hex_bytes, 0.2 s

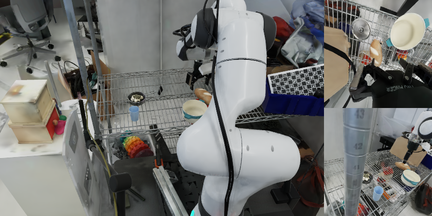R 195 755 1065, 2 100 2, -90 3 -44, 88. Camera 858, 0 64 76, 100 0 0

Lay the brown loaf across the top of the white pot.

81A7048637FE8027BE000
